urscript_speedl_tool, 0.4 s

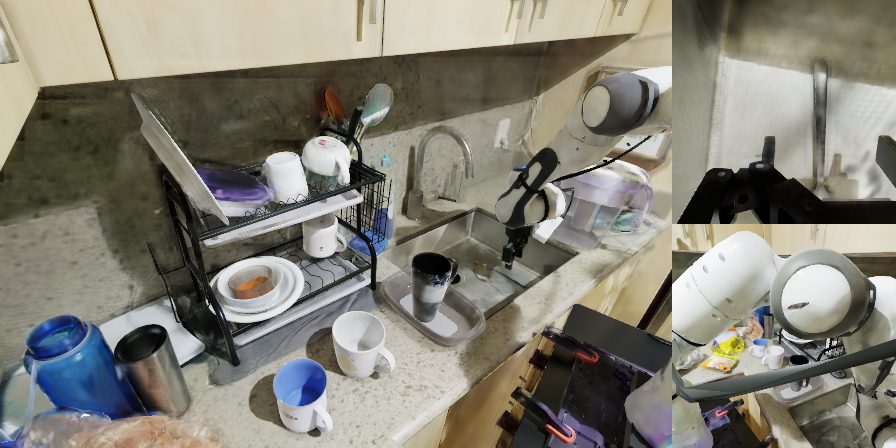R 593 715 924, 14 99 -1, -72 10 -69, 75. Camera 791, -1 52 86, 100 1 0

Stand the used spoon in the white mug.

speedl(in_tool([-0.001, 0.001, 0.003, 0.00, 0.00, 0.00]), a=5)
rq_move(36)
